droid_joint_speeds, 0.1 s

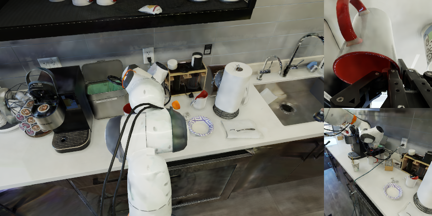R joints -2 21 -3 -103 34 116 -116, 629 65 161, -2 50 -86, -100 -5 0, 8. Camera -137 -14 1008, 68 -8 -73, -13 -99 -1

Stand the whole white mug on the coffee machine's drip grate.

[0.03, -0.07, 0.02, -0.11, 0.02, 0.05, 0.01, 1.00]
